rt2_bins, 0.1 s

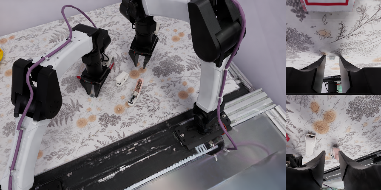R 302 -194 89, 2 -1 -100, -68 -73 -1, 31. L 303 13 12, -11 12 -99, -69 -72 -1, 30. Camera -124 -12 690, 43 -19 -88, -41 -91 0

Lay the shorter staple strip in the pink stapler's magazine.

0 128 128 128 128 128 128 166 128 128 130 128 128 128 166
